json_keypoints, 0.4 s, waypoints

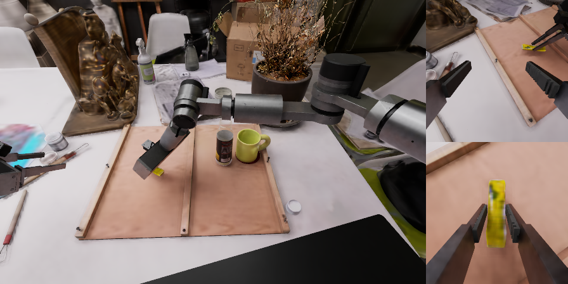R 585 75 54, 38 38 -84, 70 -71 -1, 24. L 552 298 184, 58 -51 -63, -66 -75 0, 75. Base. Head -15 45. Camera 139 -17 573, 68 -17 -71, -25 -97 0
{"right": {"points": [538.9, 29.1, 155.3, 569.3, 90.6, 54.3, 600.3, 58.9, 54.1]}, "left": {"points": [482.4, 359.5, 259.5, 521.3, 262.4, 184.0, 583.5, 333.7, 183.6]}, "base": [0.0, 0.0, 0.000], "head": [-0.263, 0.785]}

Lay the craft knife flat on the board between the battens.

{"right": {"points": [539.6, 34.7, 123.8, 575.6, 90.3, 22.9, 595.2, 70.3, 22.7]}, "left": {"points": [482.4, 359.6, 259.4, 521.1, 262.2, 184.0, 583.8, 334.2, 183.6]}, "base": [0.0, 0.0, 0.001]}
